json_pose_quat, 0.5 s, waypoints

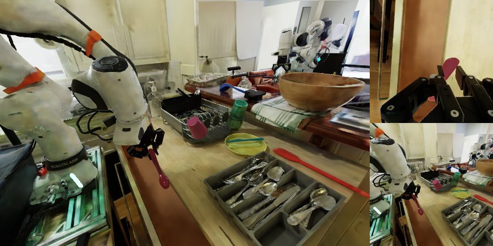R 282 -186 100, 20 27 -94, 96 13 24, 22. Camera 184 -640 437, 42 79 -44, 87 -49 -6
{"arm": {"position": [0.282, -0.186, 0.100], "rotation": [0.008, -0.639, -0.751, -0.170], "gripper": 0.022}}

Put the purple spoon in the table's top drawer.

{"arm": {"position": [0.255, -0.236, 0.007], "rotation": [0.018, -0.662, -0.719, -0.210], "gripper": 0.000}}
